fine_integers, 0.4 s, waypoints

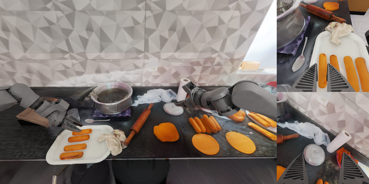R 629 -271 194, 82 -2 -57, 31 -82 47, 118. L 511 384 63, 11 -54 -84, -99 -16 -3, 31. Base. Camera 51 26 620, 84 -1 -54, -1 -100 0
62865,-27075,19402,24408,7463,12664,11828,51146,38426,6283,20567,-17703,6405,3105,0,0,0

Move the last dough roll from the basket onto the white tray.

62867,-27076,19424,24413,7485,12674,11946,50198,40640,13575,21965,-17071,5523,7350,-10,-2,5
